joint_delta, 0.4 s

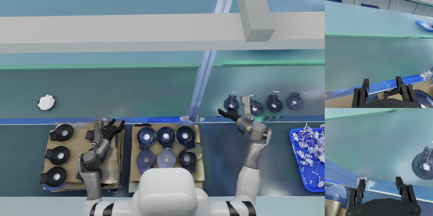R joints 9 23 17 -95 6 59 45, 528 -332 194, 73 36 -58, 24 -93 -27, 61. L joints 19 19 -20 -120 -35 39 -20, 455 266 230, 88 -36 -31, -27 -92 29, 55. Camera 27 10 1314, 42 1 -91, -1 -100 -2

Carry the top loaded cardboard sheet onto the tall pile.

R449482565539584536591484 L745343436398396427402479
